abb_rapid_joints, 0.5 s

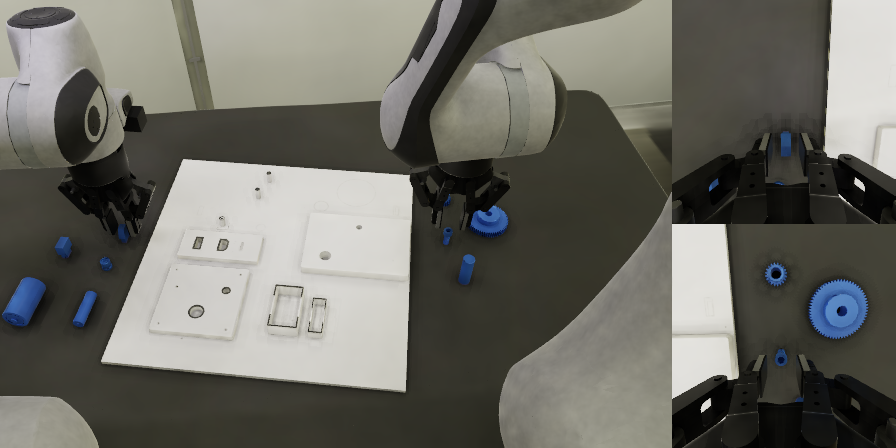R joints 8 6 -7 -153 2 160 -31, 419 -249 58, 0 0 -100, -27 -96 0, 27. L joints 3 21 -6 -136 4 156 -36, 505 221 31, 0 0 -100, -26 -96 0, 25. Camera -151 5 702, 67 -10 -74, -15 -99 0
T_ROB_R: MoveAbsJ [8.3,6.5,-7.4,-152.9,2.0,159.7,-30.5], vmax, fine, tool0;
T_ROB_R: g_MoveTo 27.2;
T_ROB_L: MoveAbsJ [3.3,20.8,-5.7,-135.7,4.3,156.3,-35.7], vmax, fine, tool0;
T_ROB_L: g_MoveTo 25.0;

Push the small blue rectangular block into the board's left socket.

T_ROB_R: MoveAbsJ [8.2,7.5,-7.3,-152.5,2.4,160.1,-30.9], vmax, fine, tool0;
T_ROB_L: MoveAbsJ [3.3,20.4,-5.7,-136.0,4.3,156.2,-35.7], vmax, fine, tool0;
T_ROB_L: g_MoveTo 0.1;
